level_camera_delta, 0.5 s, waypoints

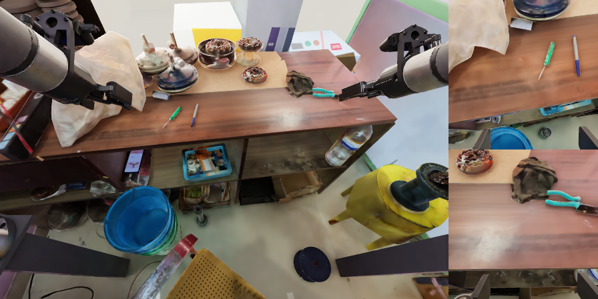R 385 343 447, -8 80 60, 99 0 13, 87. L -276 300 352, 1 87 50, 100 1 -2, 88. Camera 895, 0 81 59, 100 0 0

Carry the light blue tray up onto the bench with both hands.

R478511500502499500500 L522510496500500500500
